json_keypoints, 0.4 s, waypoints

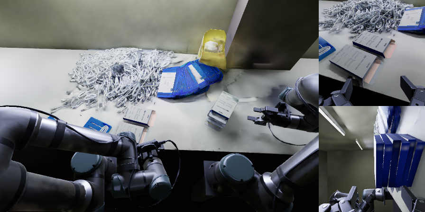R 310 -462 119, 20 98 -3, -2 -2 -100, 81. L 122 78 108, 74 27 -61, 34 -94 -1, 87. Camera -189 -13 939, 54 4 -84, 5 -100 -1
{"right": {"points": [285.4, -579.8, 122.0, 310.6, -461.1, 169.1, 309.0, -463.5, 68.6]}, "left": {"points": [32.4, 46.1, 181.8, 139.7, 28.0, 108.1, 103.6, 128.9, 108.8]}}

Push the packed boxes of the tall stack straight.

{"right": {"points": [283.2, -585.1, 127.6, 308.7, -466.4, 178.0, 306.8, -469.0, 70.5]}, "left": {"points": [32.4, 46.5, 182.1, 139.3, 28.1, 107.8, 103.2, 129.4, 108.6]}}
